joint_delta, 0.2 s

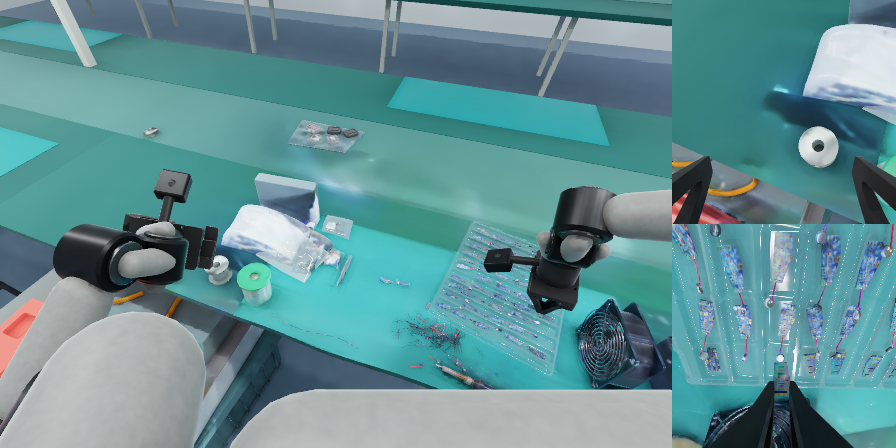R joints -63 58 -87 -100 28 58 -32, 382 -318 59, -9 -16 -98, 87 -50 0, 9. L joints 26 46 32 -149 55 69 19, 454 330 166, 73 14 -66, -2 -97 -23, 89. Torso joints 627. Base. Camera 64 63 599, 70 0 -71, 0 -100 0

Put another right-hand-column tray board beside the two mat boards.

R498458506500501527494495
